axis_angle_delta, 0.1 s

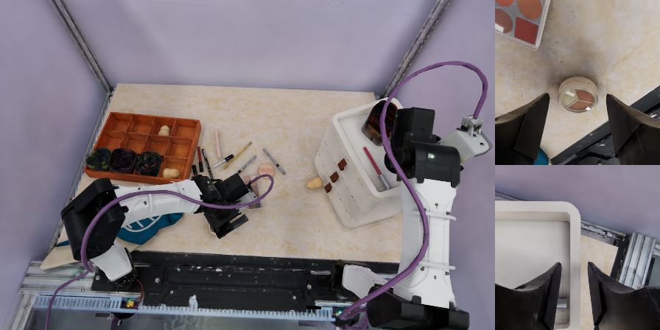R 214 -443 309, 25 -78 -58, -95 -31 1, 32. L 170 55 30, 11 -17 -98, -83 -56 0, 68. Camera -107 -40 894, 50 1 -87, 4 -100 1

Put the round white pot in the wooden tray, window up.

right position: 0.0 0.0 0.0; rotation: -0.63 -0.57 -0.52 0.1; gripper: 3.2
left position: -0.3 0.3 -1.3; rotation: 0.80 0.55 -0.25 1.8
